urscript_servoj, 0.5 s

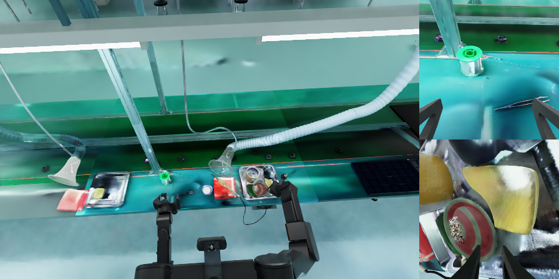R joints -22 37 8 -78 -69 -27 76, 477 -383 41, 35 40 -85, -40 -76 -52, 22. L joints -1 -5 2 113 6 1 -44, 447 231 117, 93 1 -37, 1 -100 1, 99. Camera -55 2 1228, 63 -2 -77, -6 -100 -2
servoj([-0.3901, 0.6533, 0.1365, -1.3579, -1.2002, -0.4670, 1.3267]) # right
rq_move(198) # right
servoj([-0.0155, -0.0830, 0.0339, 1.9659, 0.0989, 0.0199, -0.7622]) # left
rq_move(2) # left

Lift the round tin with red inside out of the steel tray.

servoj([-0.4078, 0.6544, 0.2112, -1.3178, -1.2231, -0.4590, 1.2779]) # right
servoj([-0.0145, -0.0873, 0.0378, 1.9676, 0.1042, 0.0181, -0.7652]) # left
